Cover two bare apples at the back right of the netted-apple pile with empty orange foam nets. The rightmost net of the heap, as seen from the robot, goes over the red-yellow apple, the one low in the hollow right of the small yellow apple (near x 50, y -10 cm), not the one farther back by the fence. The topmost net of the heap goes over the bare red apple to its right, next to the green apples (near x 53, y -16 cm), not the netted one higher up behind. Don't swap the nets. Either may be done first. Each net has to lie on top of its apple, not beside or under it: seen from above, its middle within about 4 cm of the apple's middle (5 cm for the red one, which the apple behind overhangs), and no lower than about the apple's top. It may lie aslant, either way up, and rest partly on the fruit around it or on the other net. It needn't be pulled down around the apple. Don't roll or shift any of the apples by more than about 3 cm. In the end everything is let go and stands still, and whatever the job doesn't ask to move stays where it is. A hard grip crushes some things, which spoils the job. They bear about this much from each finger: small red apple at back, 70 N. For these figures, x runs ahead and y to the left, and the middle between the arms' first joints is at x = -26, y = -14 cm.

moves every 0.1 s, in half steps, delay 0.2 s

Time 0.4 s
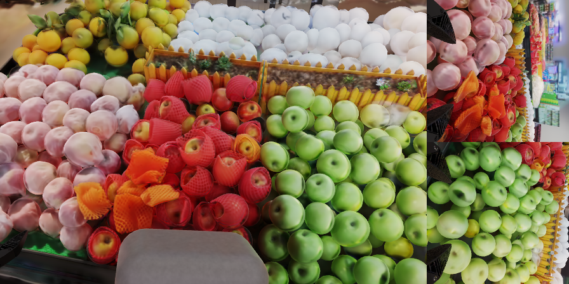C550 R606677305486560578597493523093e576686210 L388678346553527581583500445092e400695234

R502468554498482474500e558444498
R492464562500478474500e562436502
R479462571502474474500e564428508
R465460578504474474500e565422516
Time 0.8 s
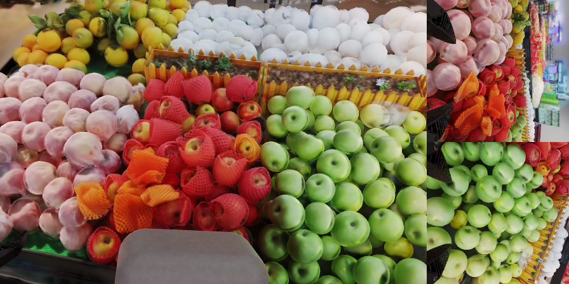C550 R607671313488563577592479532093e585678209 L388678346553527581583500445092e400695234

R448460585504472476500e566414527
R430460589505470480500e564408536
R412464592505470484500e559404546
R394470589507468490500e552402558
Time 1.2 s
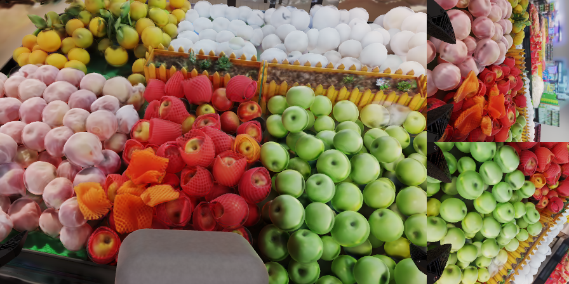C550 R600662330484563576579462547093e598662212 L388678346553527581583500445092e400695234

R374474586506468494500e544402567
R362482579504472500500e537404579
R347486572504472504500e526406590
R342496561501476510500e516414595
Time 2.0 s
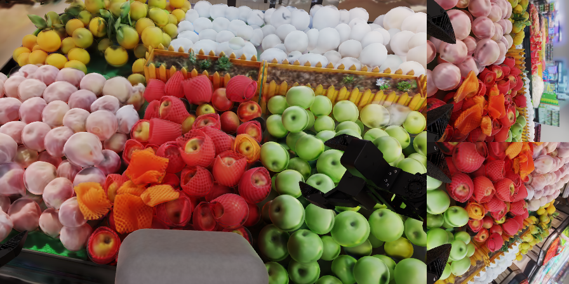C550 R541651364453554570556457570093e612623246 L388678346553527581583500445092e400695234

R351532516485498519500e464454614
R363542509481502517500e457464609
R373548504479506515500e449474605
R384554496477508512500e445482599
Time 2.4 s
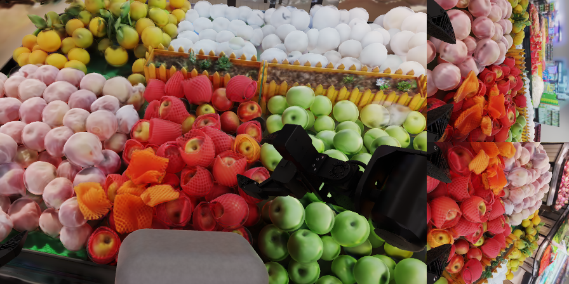C550 R509655369444552565560471575093e607612268 L388678346553527581583500445092e400695234

R394556491477510509500e442488590
R409562486478512505500e438494582
R419562481478512503500e439500574
R431562477478512501500e442504564
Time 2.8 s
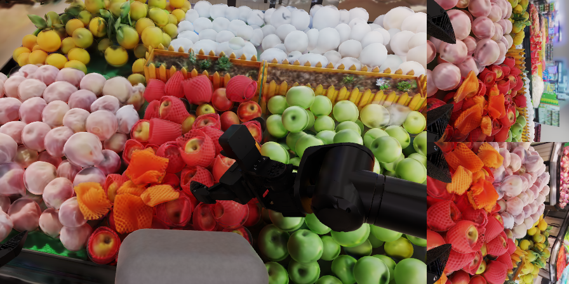C550 R487665368445557561567488573093e595608288 L388678346553527581583500445092e400695234

R444560474480512499500e446508555
R454554475482512497500e451508547
R464548475484510497500e457508537
R471538478488506497500e466508528
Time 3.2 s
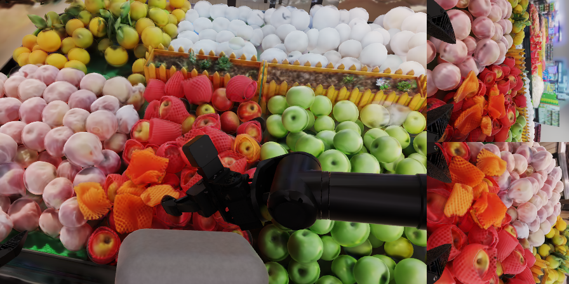C550 R475675364449564558573497568093e585608300 L388678346553527581583500445092e400695234

R483530483490506495500e475506520
R491518491494504498500e483504513
R494506498e494502506
hold
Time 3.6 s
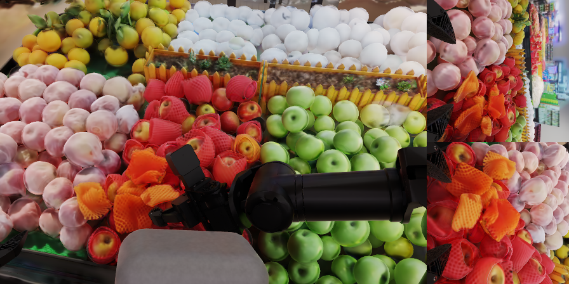C550 R469684360455571554578501563093e578610306 L388678346553527581583500445092e400695234

hold
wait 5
R491512507
R483524517498500498500
R472542526494502496500
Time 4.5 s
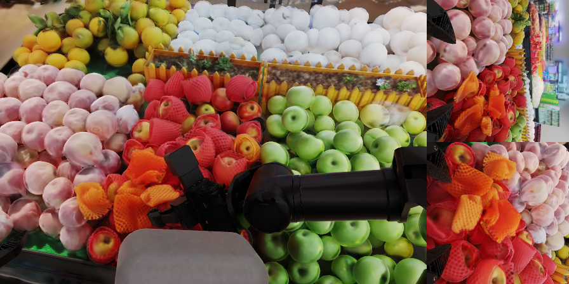C550 R468684360455571554578502563093e576610307 L388678346553527581583500445092e400695234

R466552536494502496500
R472548530
R480540527
R484530523
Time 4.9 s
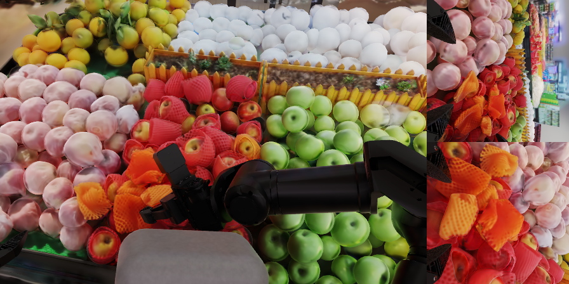C550 R462692365457573552578502562093e569613312 L388678346553527581583500445092e400695234

R485528519
R491516511
R500510502
hold
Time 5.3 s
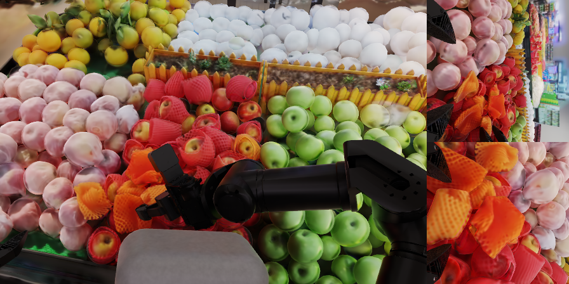C550 R459697370457573553578502562093e564616315 L388678346553527581583500445092e400695234

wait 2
R500500498500500500494
R500498498500500500494
R500498498500500500494
R498500496500500500488
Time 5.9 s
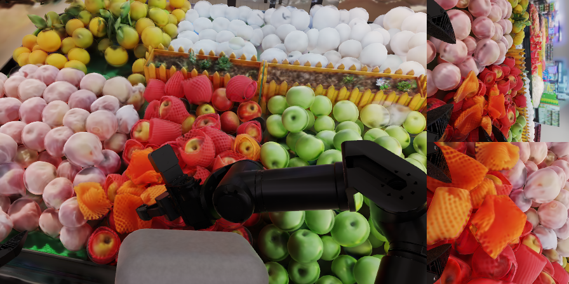C550 R459699370457573553579501562091e564617315 L388678346553527581583500445092e400695234

R496500496500498500488
R496500496498498500488
R492498493498498502488
R491498491498498502488
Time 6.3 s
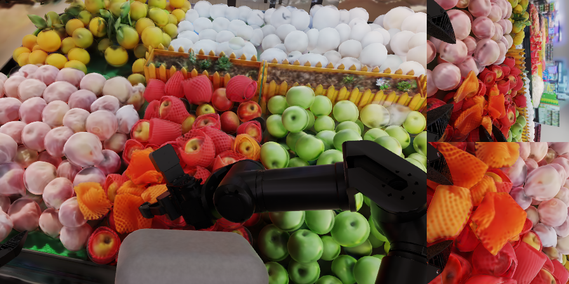C550 R460699371458573553579501561082e564617315 L388678346553527581583500445092e400695234

R489498491500498502488
R489498491500498502488
R489498489498498502488
R487498489498496502494
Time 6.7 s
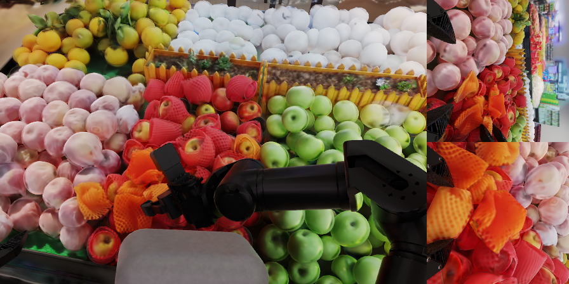C550 R461699371458574554579500561076e564616315 L388678346553527581583500445092e400695234

R487498489498496502494
R487498489500496502494
R487498489500498502504
R487498489
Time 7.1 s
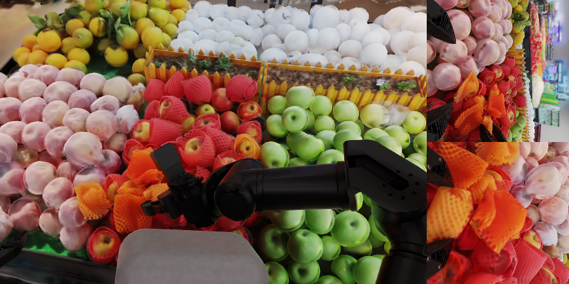C550 R461699371458574553579501561075e564616315 L388678346553527581583500445092e400695234

R487498489
R487498489
R497488480
R506476470
R521454457
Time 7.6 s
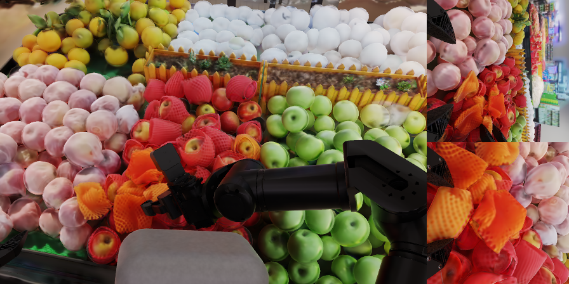C550 R461698371459573554579500561075e565616314 L388678346553527581583500445092e400695234

R533436450500500502500
R547428485502508504500
R562430528504518504500
R573432573506526506500
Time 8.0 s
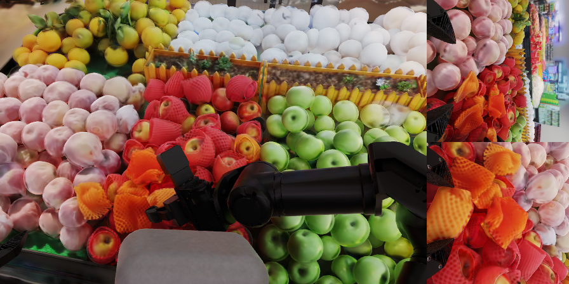C550 R466690363458574552579502561075e572612310 L388678346553527581583500445092e400695234

R576434595506530506500
R580446620504534506500
R574456627504534506500
R567476635506532506500
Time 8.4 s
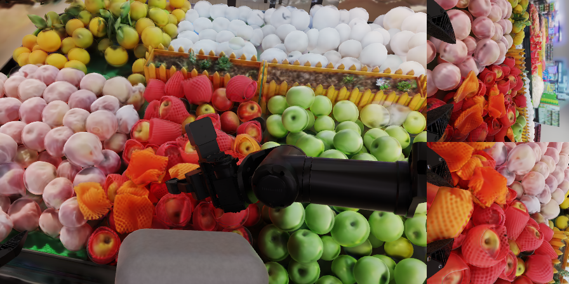C550 R480679377465572560589505546075e578608305 L388678346553527581583500445092e400695234

R559492634504530506500
R552510628502528506500
R546514621502526506500
R534512586502518502500
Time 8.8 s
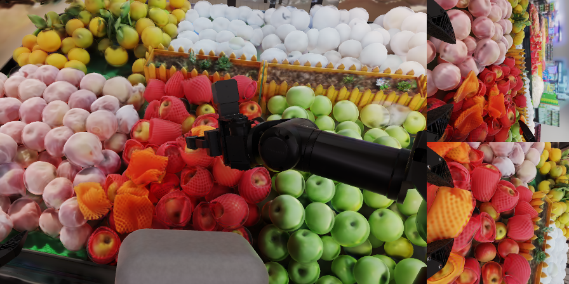C550 R492674403475568569596509526075e575609307 L388678346553527581583500445092e400695234

R524508556502512502500
R512502527500506500500
R509502511
R504498502
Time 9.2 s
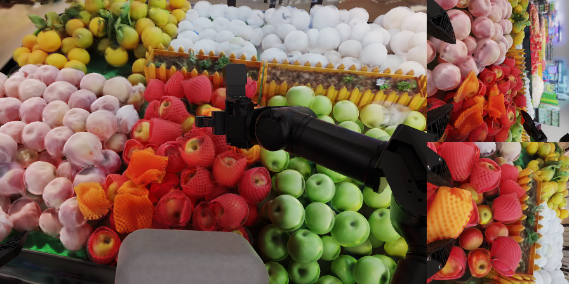C550 R497676418480567571598511517075e569612312 L388678346553527581583500445092e400695234

R504498502
R504498502
R504498502
R502498502
hold
R503504514502500500500
R504510524504500500500
R509528551508502501500
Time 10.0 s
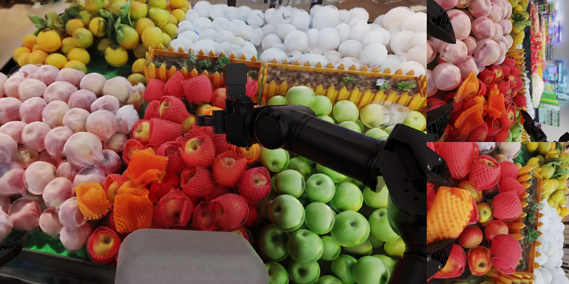C550 R498677419482567572598510515075e567613312 L388678346553527581583500445092e400695234

R511542571508502501500
R515552577508502501500
R515550579510504501500
R512546563508504501500
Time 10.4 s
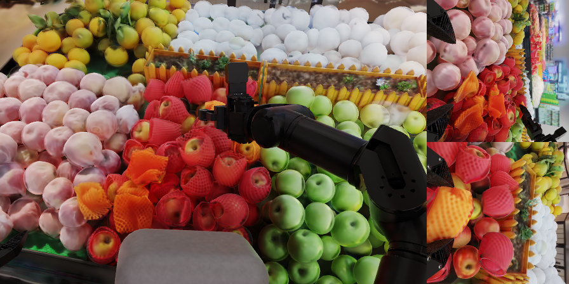C550 R499681431481563576598510516075e562618315 L388678346553527581583500445092e400695234

R509542545506502500500
R508536533
R506538526
R503538520
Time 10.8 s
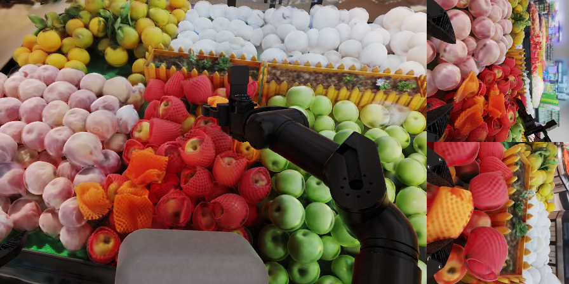C550 R501689443482558579598510515075e554626319 L388678346553527581583500445092e400695234

R505540518
R505538514e472540504
R503534512e472540502
R498520506
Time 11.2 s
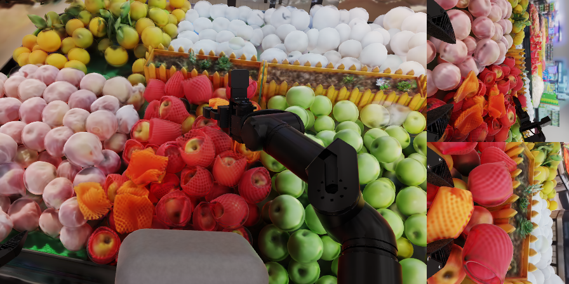C550 R502695447482558580598510515075e548631320 L388678346553527581583500445092e400695234

R496508502
hold
hold
hold
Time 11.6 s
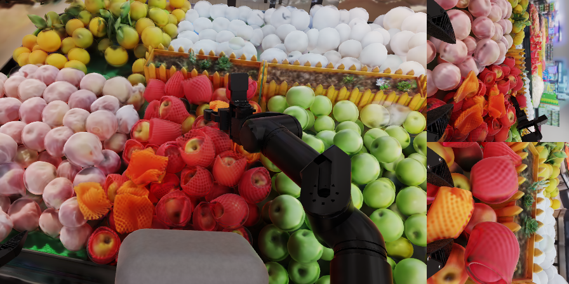C550 R502698449483558579598510514075e545635321 L388678346553527581583500445092e400695234

hold
R500502498498500500518
R500502500498500500518
R500498500500500500515
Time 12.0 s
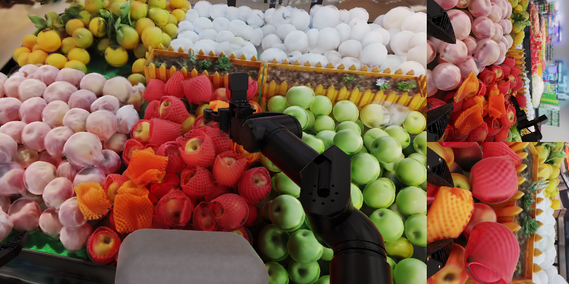C550 R502699448482558579598510514076e545635321 L388678346553527581583500445092e400695234

R500500500500500500507
hold
hold
hold
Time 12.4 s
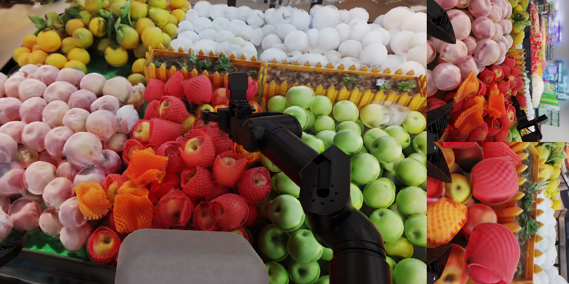C550 R502699448482559579598510514092e545635321 L388678346553527581583500445092e400695234

hold
R499486490
R499474480
R496442466
R493422449
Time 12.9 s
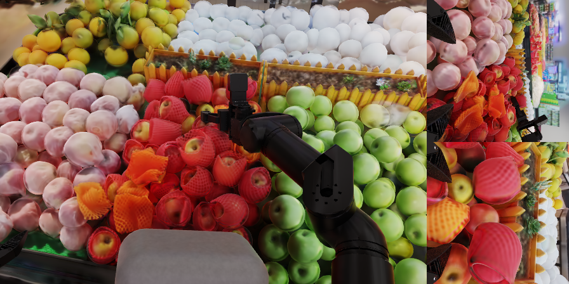C550 R502698447483559579599510514092e547634320 L388678346553527581583500445092e400695234

R476422440504484494500
R464432437505470486500
R449438416505456478500
R438434402508446472500e546436471
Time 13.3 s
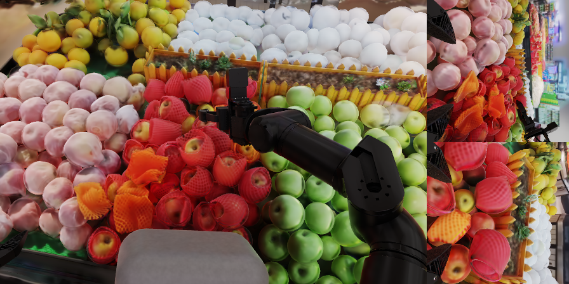C550 R499686436479559578598507521092e560624317 L388678346553527581583500445092e400695234

R435444391510444471500e540438471
R431450387510446475500
R434470379508448474500
R440484378508450474500
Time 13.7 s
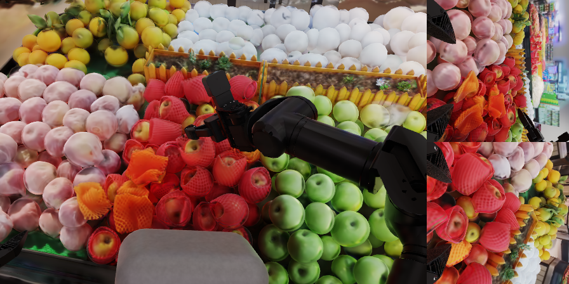C550 R487676416463561570582487555092e568613312 L388678346553527581583500445092e400695234

R442500376506452474500
R442506376506454476500
R447512390505458478500
R456514407505462480500
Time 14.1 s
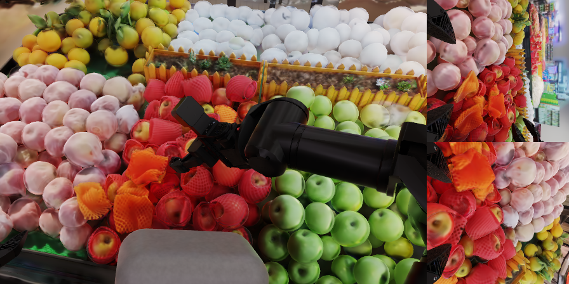C550 R473674391451566557554472579092e570603308 L388678346553527581583500445092e400695234

R469522452505476486500
R477528490503488492500
R490520505
R498508502
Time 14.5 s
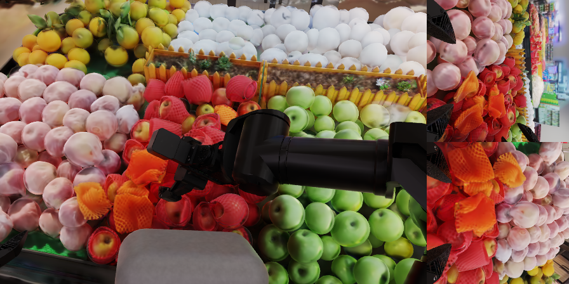C550 R465678376447570548532464588092e568599307 L388678346553527581583500445092e400695234

hold
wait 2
R493510512
R485520521500496500500
R474538528500492498500
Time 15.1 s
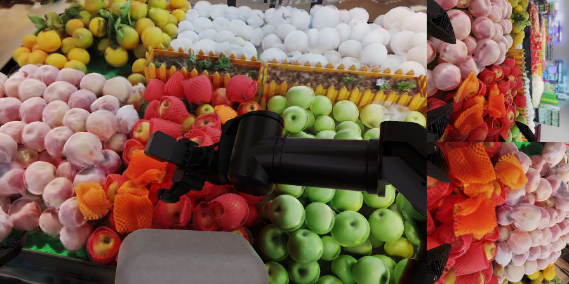C550 R464680377447571547530464588092e566601308 L388678346553527581583500445092e400695234

R469548538500492498500
R472546530
R476538524
R479530519
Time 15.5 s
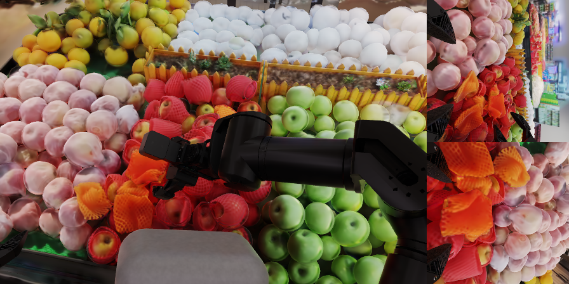C550 R459686383446571545526463589092e560605312 L388678346553527581583500445092e400695234

R481526515e483538517
R491516509e493528510
R492504501
R496498500
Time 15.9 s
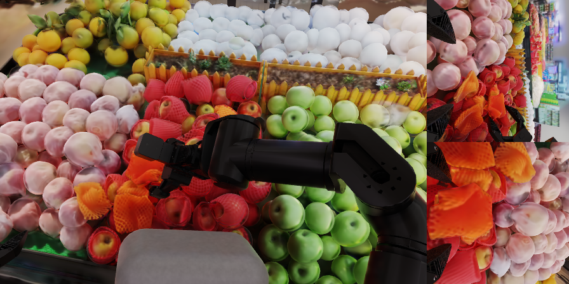C550 R456692386446571545525463589092e556610316 L388678346553527581583500445092e400695234

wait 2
R498496500500500500494
R498494500500500500494
R500494500500500500488
R500496500500500500488
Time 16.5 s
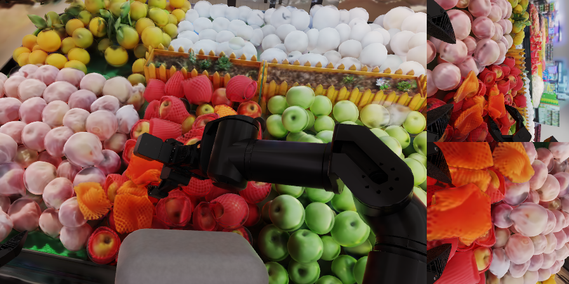C550 R455692387446571545526464590092e556611316 L388678346553527581583500445092e400695234

R502496502500500500488
R502496502500500498488
R502496502502500498488
R500498500500500500488
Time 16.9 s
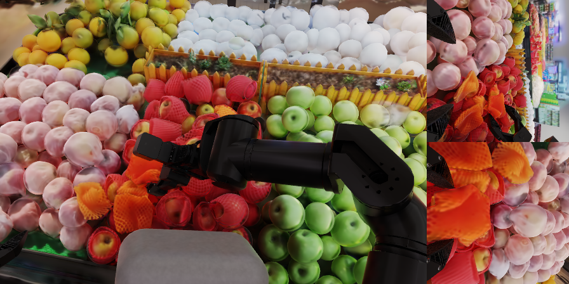C550 R454692386446571544526464590077e556611316 L388678346553527581583500445092e400695234

R500500498500500500488
R500500500500500500488
R500500500500500500494
R504486498500502500494
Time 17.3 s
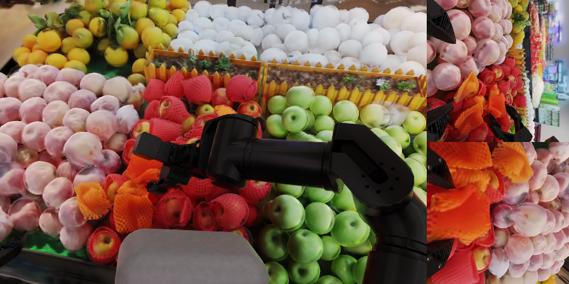C550 R454692386446571544525464590074e556611316 L388678346553527581583500445092e400695234

R506470496500504502494
R513440493500506504504
R521424489500508504500
R536428498502516506500
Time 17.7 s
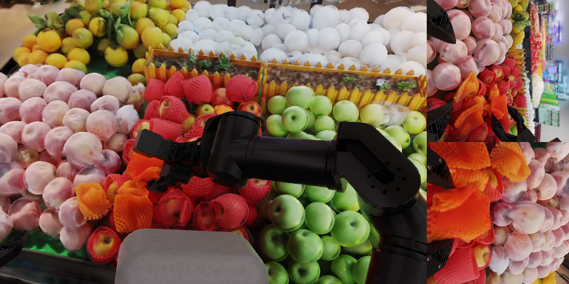C550 R456688385446571545528465589074e557609315 L388678346553527581583500445092e400695234

R548448505499520508500
R575476517495538514500e557516482
R594486528495554520500e565532482
R610498529490560523500
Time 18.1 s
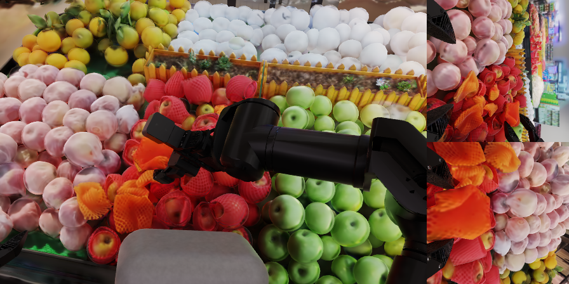C550 R464676386449569552542467584074e565604310 L388678346553527581583500445092e400695234

R616500532490560523500
R616500536490562523500
R608504533490562523500
R598506539492560524500
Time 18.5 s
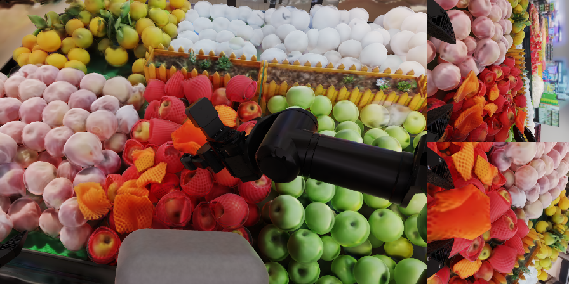C550 R488674394465565568579481559074e578611306 L388678346553527581583500445092e400695234

R593510544492560524500
R590518558490562523500
R587522570490562523500
R575526575492562524500
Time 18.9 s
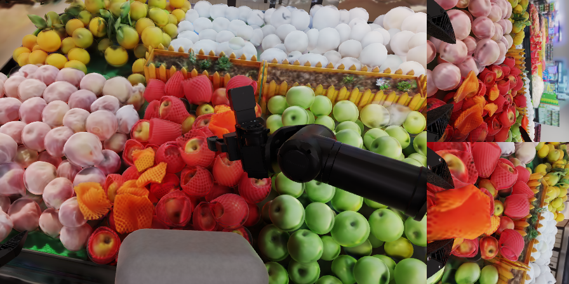C550 R508674403487565575598499518074e583617304 L388678346553527581583500445092e400695234

R565528577492562524500
R553530572491556521500
R550526567493552520500
R535518546495538514500
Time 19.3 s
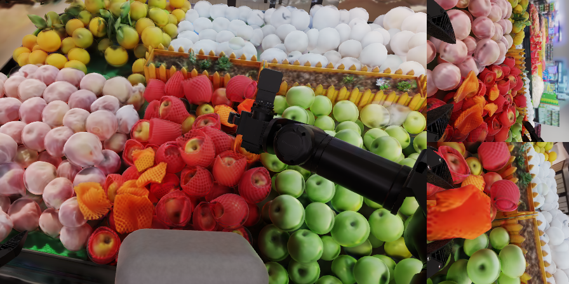C550 R524678418509568572595515473074e578623309 L388678346553527581583500445092e400695234

R522514528495524510500
R509508513498510506500
R504504504
hold
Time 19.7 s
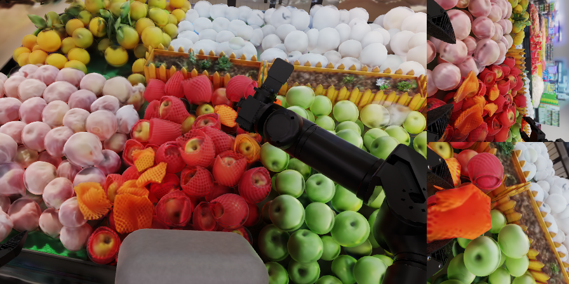C550 R531681427519572567584522451074e569627314 L388678346553527581583500445092e400695234

hold
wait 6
R499510508
R501522518
R500542530500500496500
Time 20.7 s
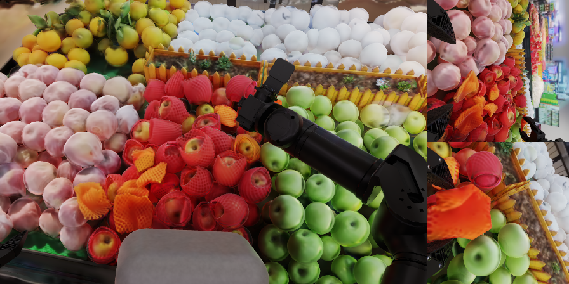C550 R531681428519572566584523451074e568628314 L388678346553527581583500445092e400695234

R501556538
R500552532
R504540526
R501528522
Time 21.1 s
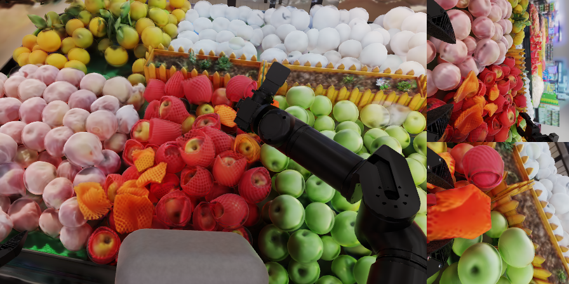C550 R530689434520572567584522451074e562631317 L388678346553527581583500445092e400695234

R497524520
R495520516
R495516516
R497510508
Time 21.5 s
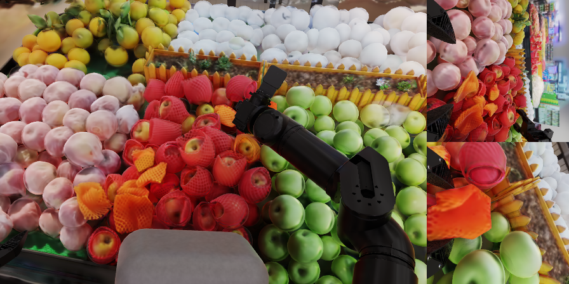C550 R530694438520572567584522451074e557634318 L388678346553527581583500445092e400695234

R498504502
hold
hold
hold
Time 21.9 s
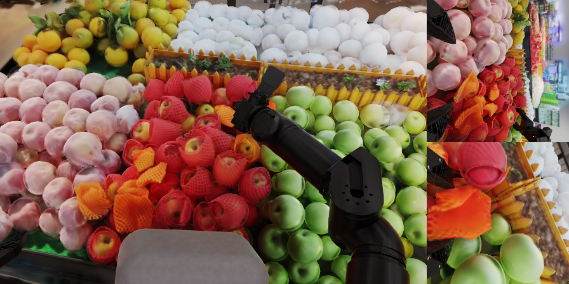C550 R530696440520572567584522451074e553635319 L388678346553527581583500445092e400695234

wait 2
R498502500500498498519
R498502500500498500519
R500500500500500500515
R502498500500500500506
hold
